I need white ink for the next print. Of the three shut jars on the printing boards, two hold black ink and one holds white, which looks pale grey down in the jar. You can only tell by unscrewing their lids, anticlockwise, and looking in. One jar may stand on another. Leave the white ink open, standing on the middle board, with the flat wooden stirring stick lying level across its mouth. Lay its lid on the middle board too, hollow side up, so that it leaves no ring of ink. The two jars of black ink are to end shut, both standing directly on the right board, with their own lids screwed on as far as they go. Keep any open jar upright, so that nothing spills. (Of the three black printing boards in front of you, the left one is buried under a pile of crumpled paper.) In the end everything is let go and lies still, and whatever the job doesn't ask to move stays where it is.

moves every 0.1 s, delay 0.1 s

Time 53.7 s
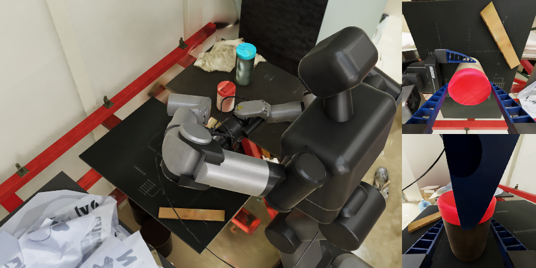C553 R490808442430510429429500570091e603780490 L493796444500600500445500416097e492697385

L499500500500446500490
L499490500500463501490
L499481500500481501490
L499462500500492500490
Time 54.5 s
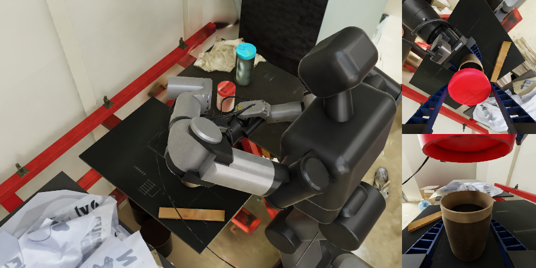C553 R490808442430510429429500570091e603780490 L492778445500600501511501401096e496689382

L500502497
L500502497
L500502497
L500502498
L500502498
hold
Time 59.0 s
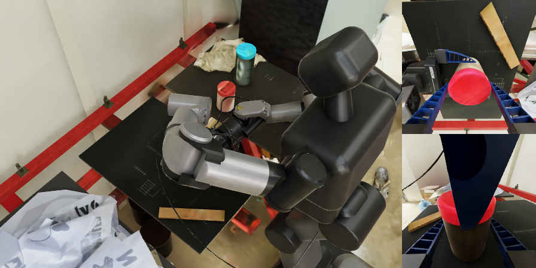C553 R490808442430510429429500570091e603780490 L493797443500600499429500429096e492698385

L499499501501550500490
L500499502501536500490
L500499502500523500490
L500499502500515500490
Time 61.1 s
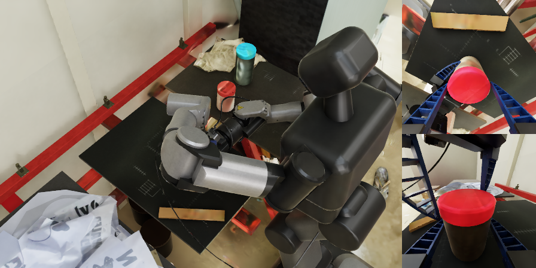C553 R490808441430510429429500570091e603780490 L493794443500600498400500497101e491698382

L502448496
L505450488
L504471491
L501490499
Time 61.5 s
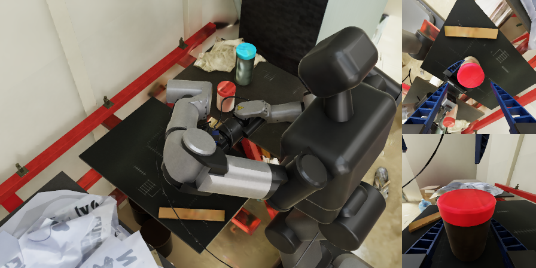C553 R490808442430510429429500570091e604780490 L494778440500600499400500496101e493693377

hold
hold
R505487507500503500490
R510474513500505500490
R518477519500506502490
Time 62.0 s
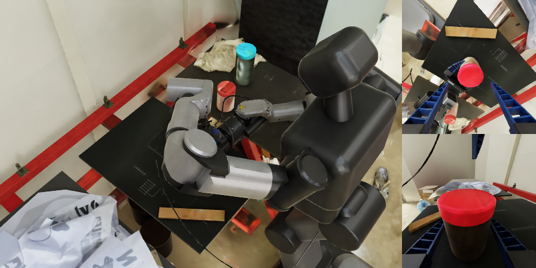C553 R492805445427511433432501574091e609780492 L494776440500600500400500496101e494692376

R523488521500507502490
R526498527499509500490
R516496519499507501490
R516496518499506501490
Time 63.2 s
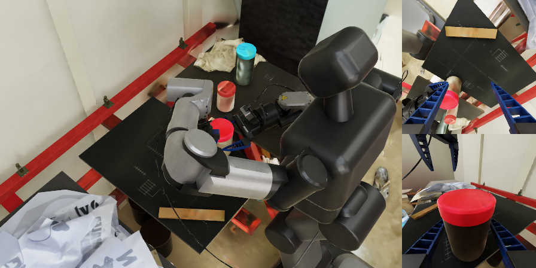C553 R516803472409511460459500591091e646779493 L494776440500600500400500497101e494692376

R520495523500508501490
R524497529499510500490
R515497519500507501490
R515496519500507501490
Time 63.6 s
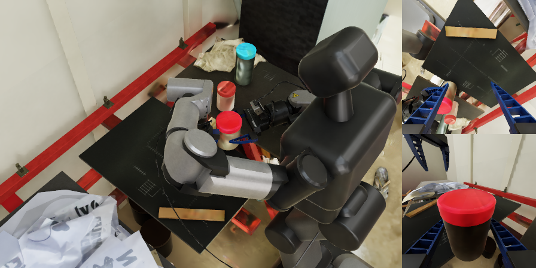C553 R523803480405511469469500595091e654778489 L494776440500600500400500497101e494692376

R519495524499508501490
R523496530500510501490
R515497519500506500490
R514496518499506501490
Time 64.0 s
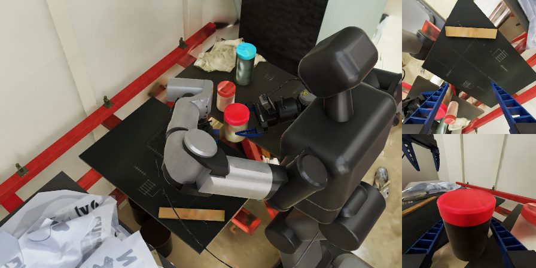C553 R530803490403511480480500598091e661776484 L494776440500600500400500497101e494692376

R517495525500508501490e512498482
R521497532500510501490
R514496520500507501490
R513496520500507501490
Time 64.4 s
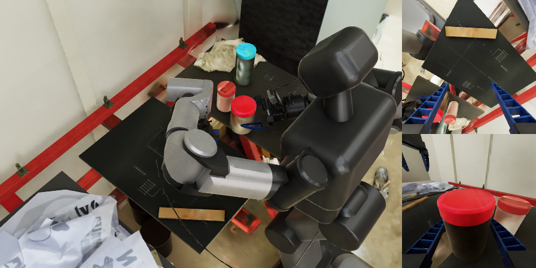C553 R538803501401511492492500600091e666775478 L494776440500600500400500497101e494692376

R516496525500508501490
R519496532500510501490
R512497520500506501490
R512497521500506501490
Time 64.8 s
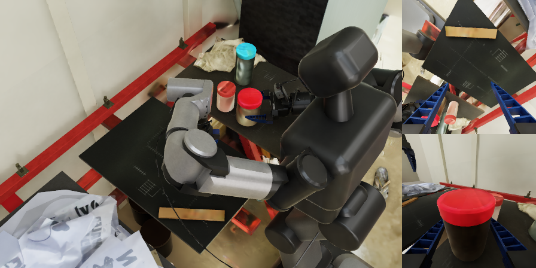C553 R544803510401510503503500600091e669774474 L494776440500600500400500497101e494692376

R515497527500508501490
R518498534500510500490
R511498522500507500490
R511497523500507501490
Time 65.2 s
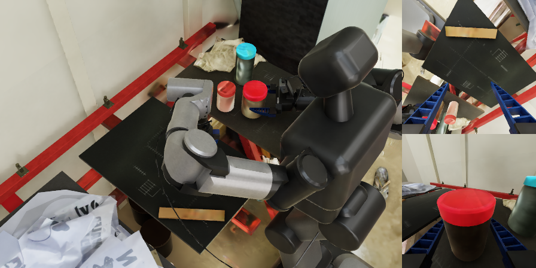C553 R550803521402511515515499599091e670773471 L494776440500600500400500497101e494692376

R513497527499508501490
R517497535500510501490
R511497523500506501490e497503495
R511497523500506501490
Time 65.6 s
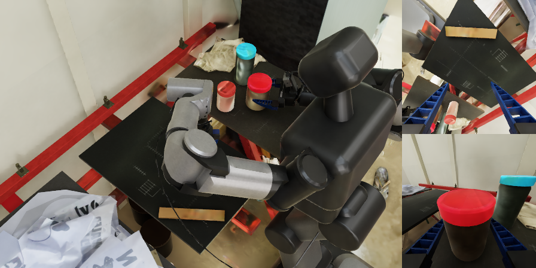C553 R555803531404511524525500597091e670774470 L494776440500600500400500497101e494692376

R512497528500508501490
R515496535501510501490
R510496523500507501490
R510496523500507501490
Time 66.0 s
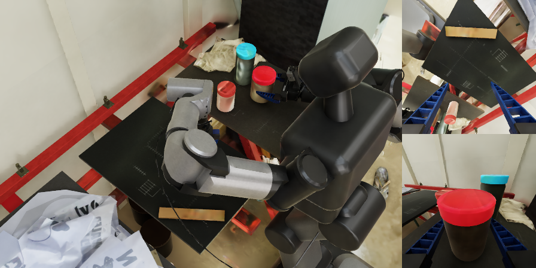C553 R560803542407511535535500594091e669774468 L494776440500600500400500497101e494692376

R512496528500508501490
R516496536501510501490
R509495524501506501490
R509496524500506501490
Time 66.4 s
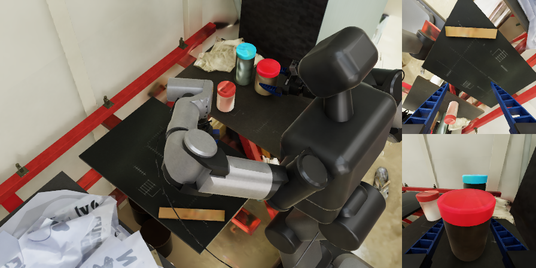C553 R566803552412511545546500589091e668775469 L494776440500600500400500497101e494692376

R512496529500508501490
R517495536501510501490
R509495523501506501490
R507504519500505501490
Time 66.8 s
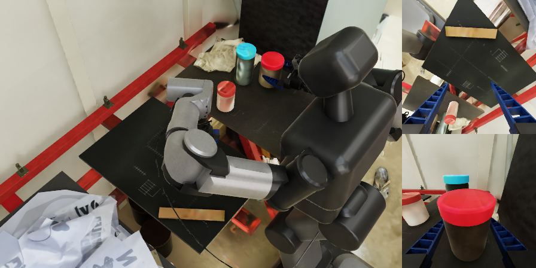C553 R572803564418511556556500583091e666776471 L494776440500600500400500497101e494692376

R507512520500505501490
R506513515500504501490
R500509506
R497502500501500501514
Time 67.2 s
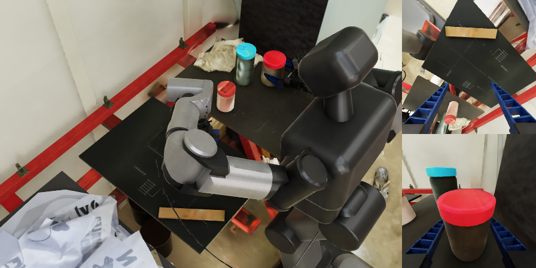C553 R574808569421511560560500580091e663779471 L494776440500600500400500497101e494692376

R499501500500500501511
R499501499500499500510
hold
hold
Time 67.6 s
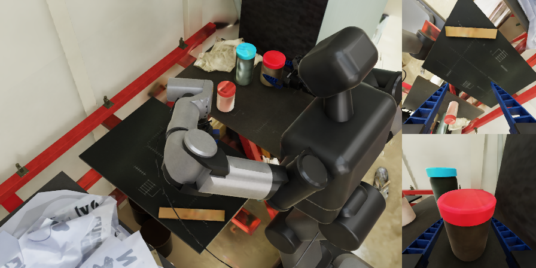C553 R574808569420510560560500580101e661780470 L494776440500600500400500497101e494692376

hold
hold
R508496494
R516491488
R525489483
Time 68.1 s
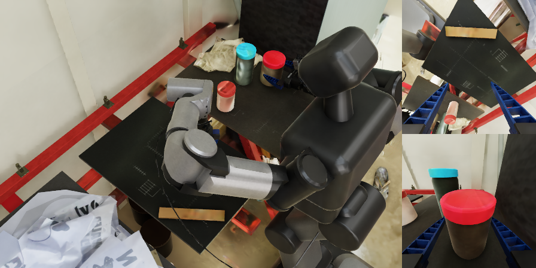C553 R576806567420510559559500580101e663778468 L494776440500600500400500497101e494692376

R529489480
R525492483
R520489479
R516484474500499500500
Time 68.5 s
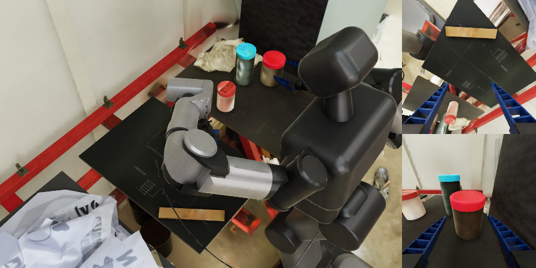C553 R584803561420510559559499581101e669774461 L494776440500600500400500497101e494692376

R513487477
R498484475499496500500
R484478469499494501500
R476474464500492500500
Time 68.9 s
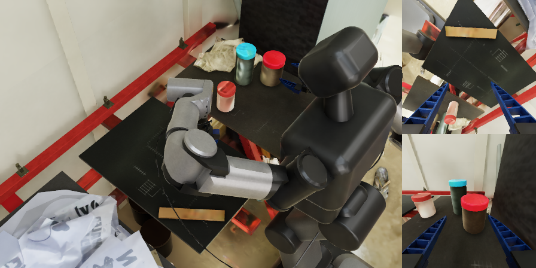C553 R586796551418510556556500583101e675769454 L494776440500600500400500497101e494692376

R476475464500492500500
R486485478500495500500
R495496492
hold
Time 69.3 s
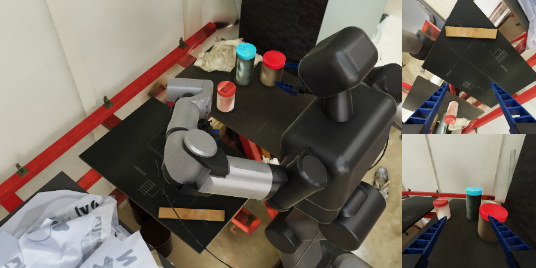C553 R579788541413509549549499587101e680764454 L494776440500600500400500497101e494692376

hold
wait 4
R486500496499495500500
R471500492500490500500
R468499492501489500500
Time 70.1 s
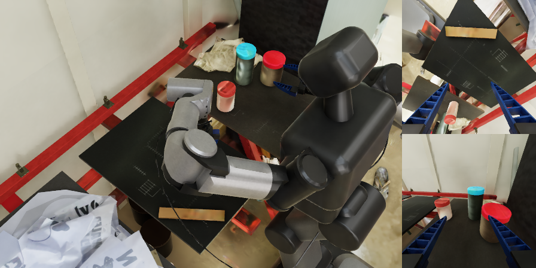C553 R574788539410510543544500590101e680764458 L494776440500600500400500497101e494692376

R467502492500489500500
R465504491500488500500
R468504492500489500500
R470509493500489500500
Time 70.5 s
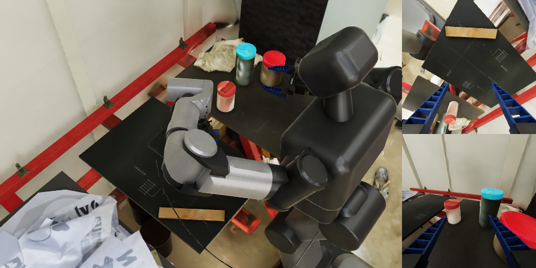C553 R562789536405510531531500595101e678766469 L494776440500600500400500497101e494692376

R469515492500489500500
R472515494500490500500
R473517494501491501500
R474520495501491501500e473518512
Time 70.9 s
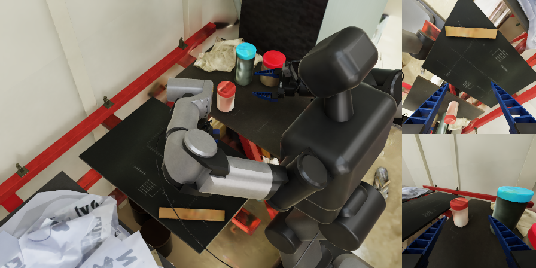C553 R550796533402510515515499599101e670771479 L494776440500600500400500497101e494692376

R475519495499492501500
R485510498500496500500
R488508498500497500500
R488510497500496500500
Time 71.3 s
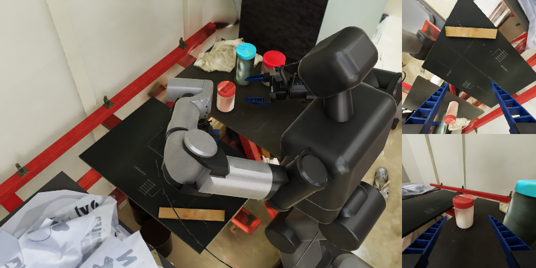C553 R543802531401510508508500600101e662776483 L494776440500600500400500497101e494692376

R488510497500496501500
R490507498500497501500
R491506498
R493504498500498500500
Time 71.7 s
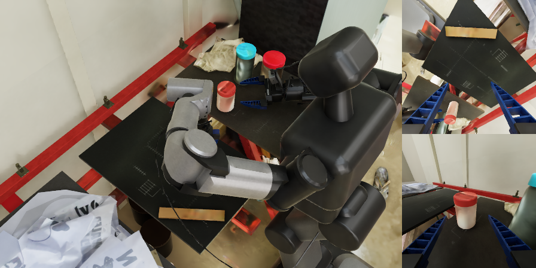C553 R539805530401510504504500600101e658777485 L494776440500600500400500497101e494692376

R494504498
R495503499500498500500
R495504498
R495504498500498501500
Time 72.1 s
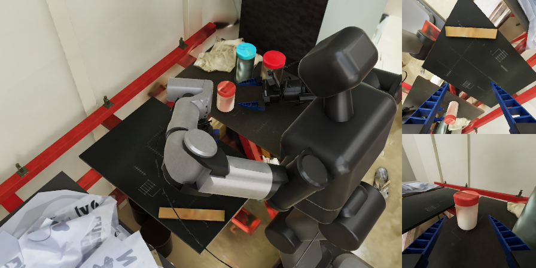C553 R538807530401510502502500600101e656778486 L494776440500600500400500497101e494692376

R495502498
R497500500
hold
hold
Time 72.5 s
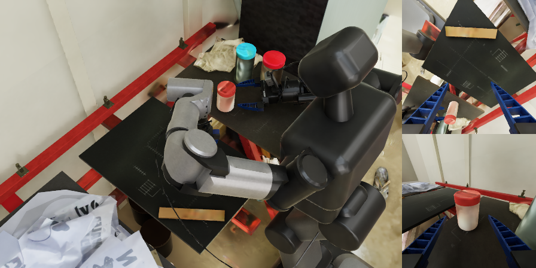C553 R537807529400510500500500600101e654779487 L494776440500600500400500497101e494692376

hold
R489501500
R479502499
R473501499
R474501500
R478501500
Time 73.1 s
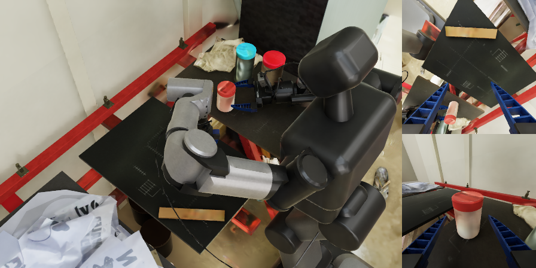C553 R529808529400509500500500600101e649780488 L494776440500600500400500497101e494692376

R482501500
R487501500
R490501500
R494501500
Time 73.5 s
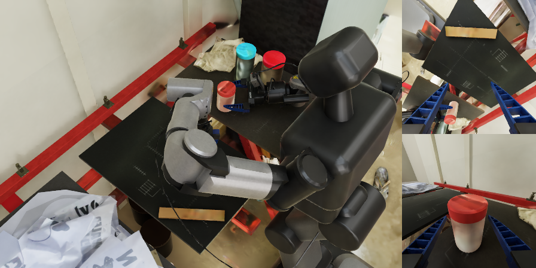C553 R523809529400509500500500600101e644781490 L494776440500600500400500497101e494692376

R497500500
R499500501500500499460
R499500501500500499460
R499499501500500500460
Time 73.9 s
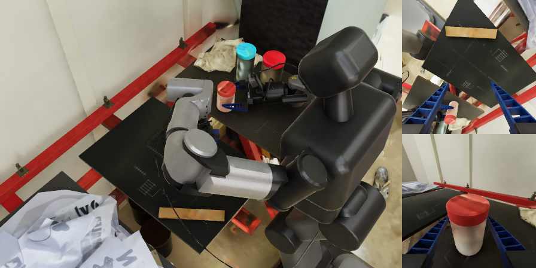C553 R521809529401510500500500600071e643781490 L494776440500600500400500497101e494692376

R500499500500500500460
R500500500500500500460
R500499500500500500460
R500496500
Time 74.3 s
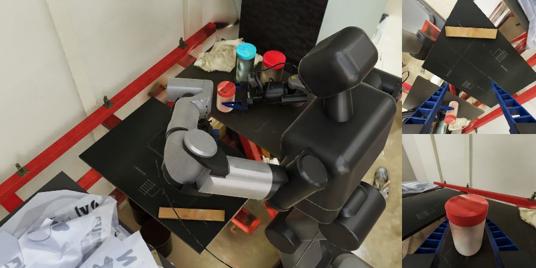C553 R521809529400510500500500600071e644781491 L494776440500600500400500497101e494692376

R500492500
R500483500
R500477500
R500484500
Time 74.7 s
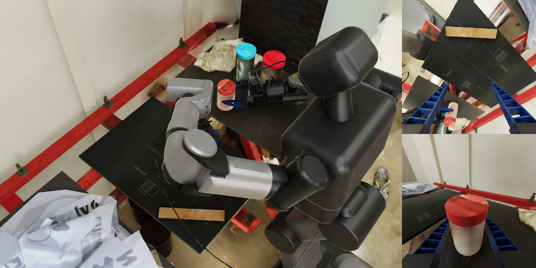C553 R521805529401510500500501600071e645780492 L494776440500600500400500497101e494692376

R500494500
hold
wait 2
R495499486500496500490
R491499471500492500490
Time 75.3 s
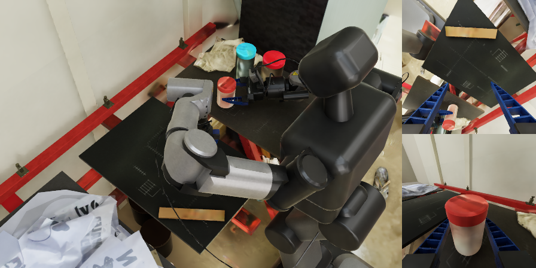C553 R521803528401510499499500600071e646779494 L494776440500600500400500497101e494692376

R488498462500489501490
R487497463500489501490
R487498463500490501490
R488498463500490501490
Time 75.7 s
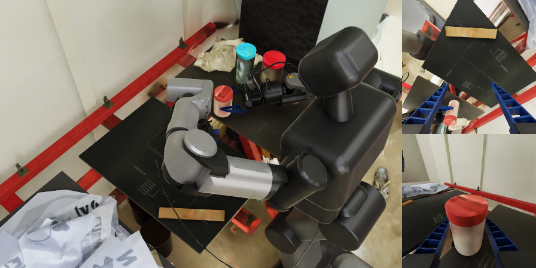C553 R517803515402510486486500599071e645779494 L494776440500600500400500497101e494692376

R488497462500490501490
R487497463500490500490
R487497462500489500490
R487497462500489501490
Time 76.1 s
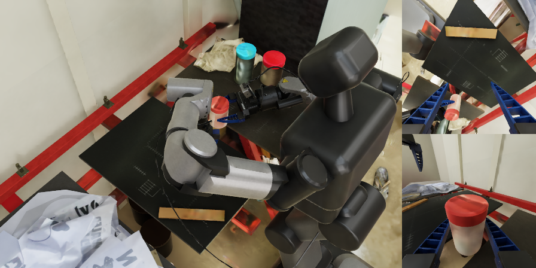C553 R513803501404510473473501596071e641780495 L494776440500600500400500497101e494692376

R487498463500490501490e484505497
R488499463500490501490
R488497463499490501490
R488498464500490500490
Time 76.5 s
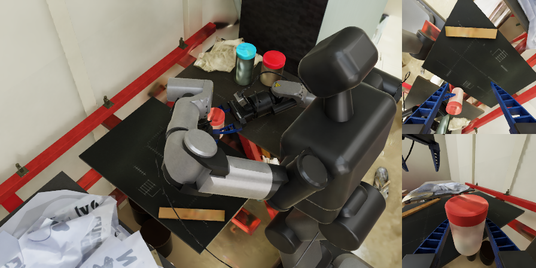C553 R509803486409510459459500591071e635781495 L494776440500600500400500497101e494692376

R488498463500490500490
R488498463500490500490
R488498462500490501490
R488498463500490501490
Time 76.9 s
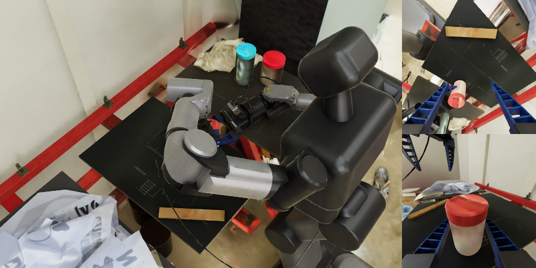C553 R504803470416510446446500584071e627781495 L494776440500600500400500497101e494692376

R488498463500490500490
R488498463500490500490
R488497462499489501490e473501492
R488498462500489501490
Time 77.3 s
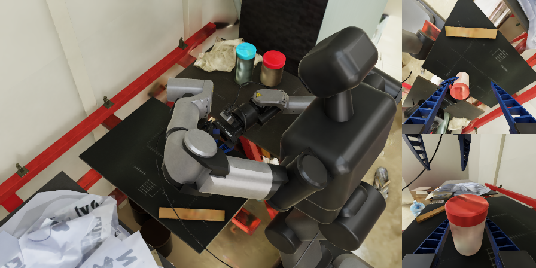C553 R500803457424510436436500577071e619781494 L494776440500600500400500497101e494692376

R488497466500491500490
R490497471500492500490
R492498476499493500490
R494503483500496501490
